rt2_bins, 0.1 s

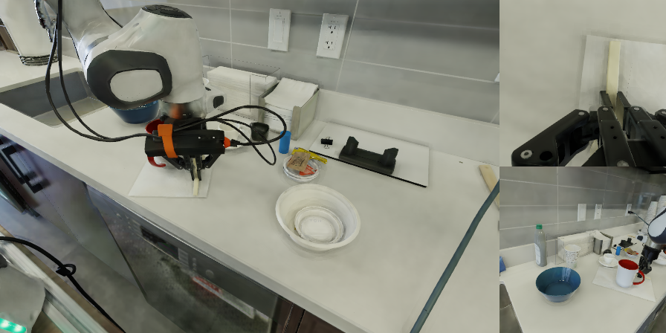R 397 -88 20, 8 6 -100, -59 81 0, 11. Camera 70 -431 411, 67 40 -62, 51 -86 1

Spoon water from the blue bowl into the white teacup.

0 128 128 128 128 128 128 255
